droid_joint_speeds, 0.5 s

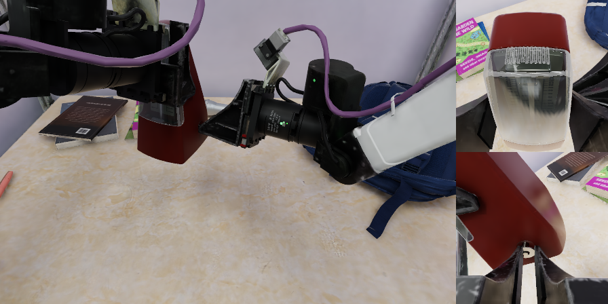R joints 34 97 41 55 -32 23, 322 28 193, 41 91 0, 82 -38 -42, 12. L joints -42 66 53 -3 -18 -4, 322 88 272, 88 -38 -28, -40 -92 -2, 68. Camera -97 -4 464, 79 0 -62, 1 -100 1

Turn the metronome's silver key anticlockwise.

[0.20, -0.06, -0.15, 0.09, 0.20, -1.74, 1.00, 0.00, 0.00, 0.00, 0.00, 0.00, 0.00, 0.70]
